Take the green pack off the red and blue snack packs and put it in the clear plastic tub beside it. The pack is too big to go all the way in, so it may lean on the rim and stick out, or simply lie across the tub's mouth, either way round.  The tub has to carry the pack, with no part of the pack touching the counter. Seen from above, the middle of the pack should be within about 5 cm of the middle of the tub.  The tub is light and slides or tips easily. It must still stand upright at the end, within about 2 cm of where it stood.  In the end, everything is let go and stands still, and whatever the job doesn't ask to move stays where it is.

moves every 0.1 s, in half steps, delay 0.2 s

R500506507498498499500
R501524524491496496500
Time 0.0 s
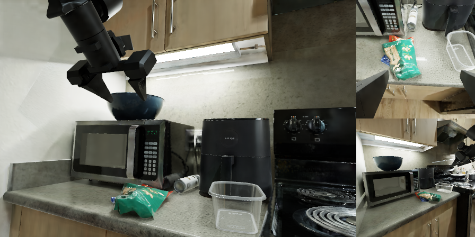C494 R475479370530563571592500460086

R503548547481492492500
R501570565473486490500
R495592578468482486500
R489610583465480484500
R482624579462478482500
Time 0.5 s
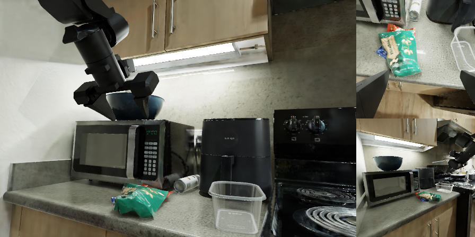C494 R475491380529572563594490468086

R476626570463478480500
R473622559467478481500
R475608546472480484500
R479586532477484487500
R485550519487490491500
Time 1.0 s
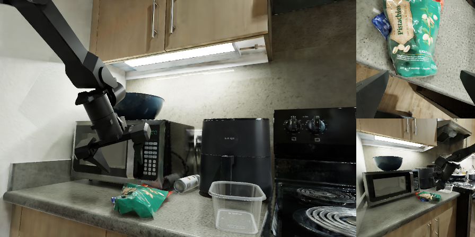C494 R469522397530585544595470493086

R495518508495494497500
hold
R501496503
hold
hold
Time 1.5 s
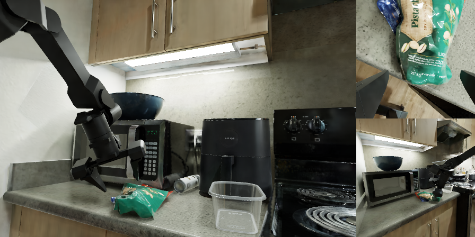C494 R467532400531587538594465502086

hold
hold
R504510505
R509518508
R511522509501500503500
R506520509
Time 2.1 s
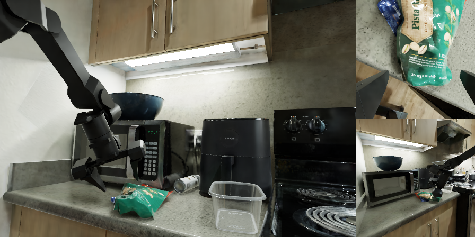C494 R467532400531587539594465502086

R506520506
R503520507
R505514508
R506514506
R504512505
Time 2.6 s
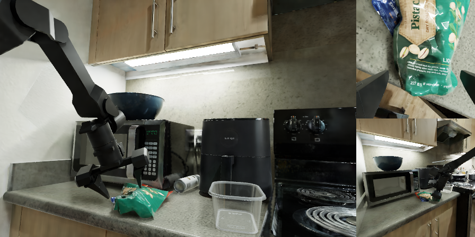C494 R469537402530587539594467502086

R504512505
R502510504
R502510504
R501508506
R502510504
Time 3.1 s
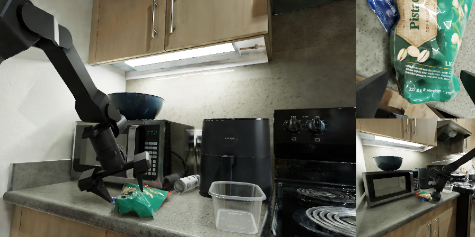C494 R470540403530587539594466502086

R502510504
R502510504
R502510504
R502508504
R504508505
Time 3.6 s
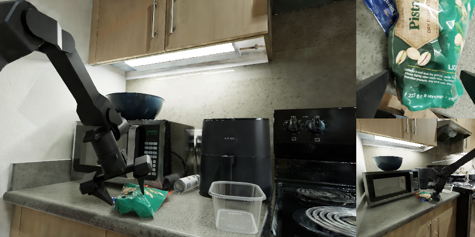C494 R471542404530587538594466502086

R502510504
R502508504
R501504503500500500460
R500504500499500502460
R499502502500500500460
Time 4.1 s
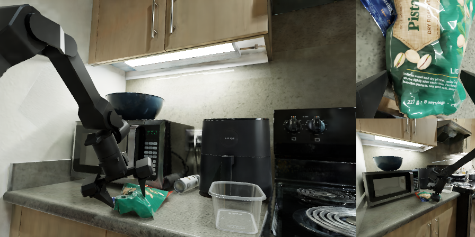C494 R472544405530587539594466502081

R499500502500500500460
R502500501500500500460
R500502500500500500460
hold
hold
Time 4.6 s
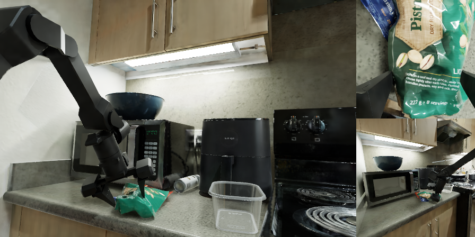C494 R472544405530587539594467502074

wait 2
R497484498
R492442487
R486396474
R482370462
R481380456
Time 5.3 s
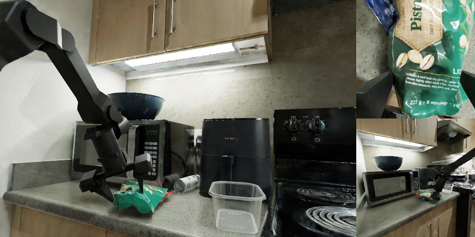C494 R470537403530588538594467503074

R487418465
R495464485
R501492496
hold
hold
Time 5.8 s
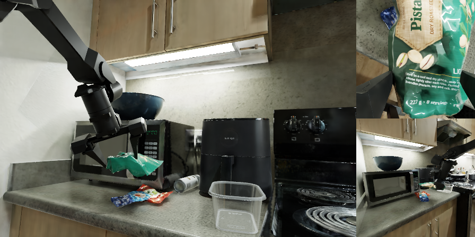C494 R467517397530587538594467503074

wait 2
R518498502
R563498503497508498490
R624498497493516496490
R673502484491520496490
R700504464488524497490
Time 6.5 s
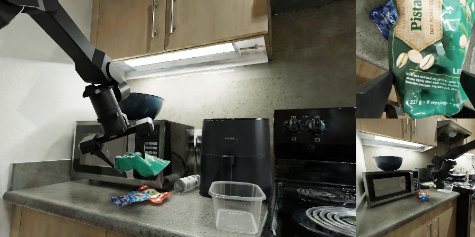C494 R475517397532588536594466499073

R705506443488524497490
R686510428488522497490
R646510430491516499490
R588508453494510501490
R535504480
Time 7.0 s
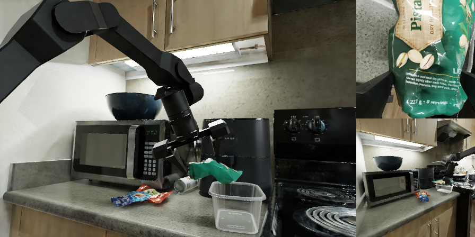C494 R523519384540589520591463484073

R506502499
hold
hold
hold
hold
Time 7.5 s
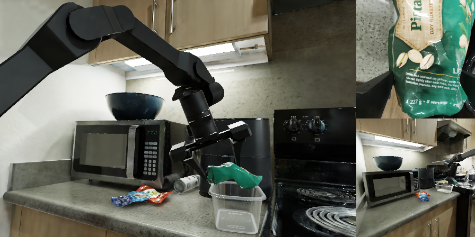C494 R530520380540590518591463483073

R500504500
R498508499
R498512499
R500510500
R500508500
R500508500
R498508499
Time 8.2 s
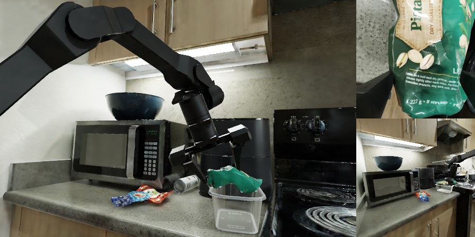C494 R530522380539590518591463483073

R498510499
R500510500
R500508500
R498508499
R498506499
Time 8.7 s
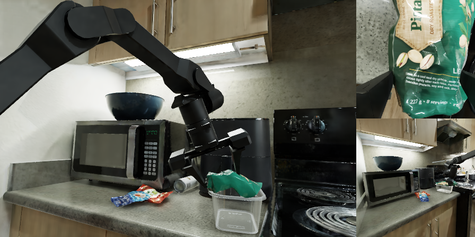C494 R530524380539590518591463483073

R500506500500500500514
R500502500500500500514
R498502499498500499514
R498504499
R498504499
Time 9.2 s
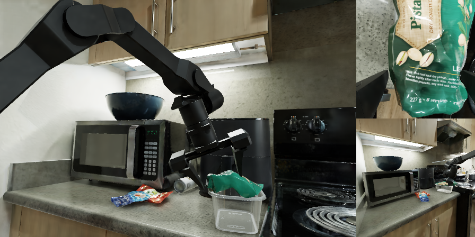C494 R530524380540590518591463482087

hold
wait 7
R489476498
R468428486
R450388477
R455398478
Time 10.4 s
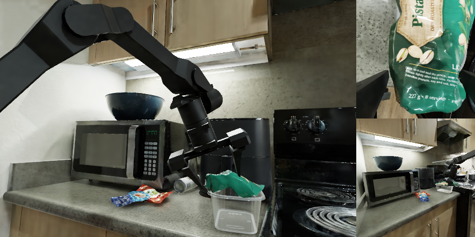C494 R529522379540590517591463483086

R477452487
R495490497
hold
hold
hold
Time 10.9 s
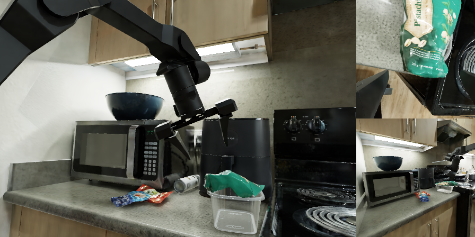C494 R522507376540590518591463483086

hold
hold
hold
hold
hold
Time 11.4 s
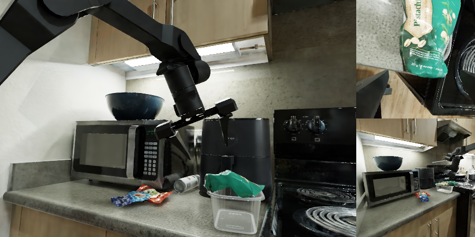C494 R522507376540590518591462483086

hold
hold
hold
hold
hold
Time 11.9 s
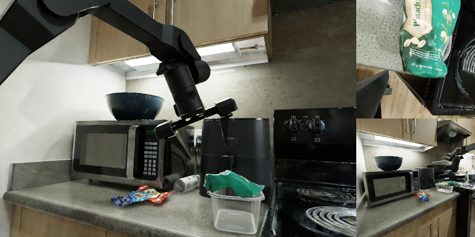C494 R522507376540590518591462483086

done
